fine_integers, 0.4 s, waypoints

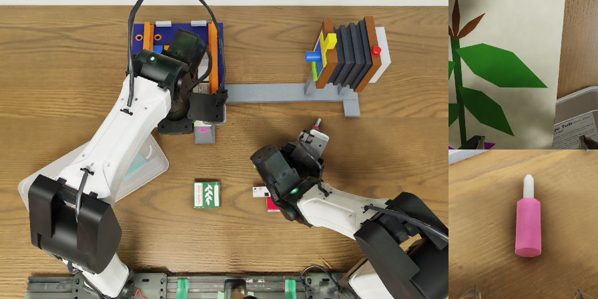R 313 -167 49, 72 -39 -58, -47 -88 1, 41. L 344 123 159, 16 1 -99, -99 -2 -16, 40. Camera 22 31 890, 33 -1 -94, 0 -100 1
31256,-16670,4945,25227,-6300,13071,4072,34412,12275,15868,-21566,21123,-1611,3964

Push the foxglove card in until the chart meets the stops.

31302,-16752,4936,25213,-6288,13138,4136,34412,12275,14868,-21567,21097,-1875,3994
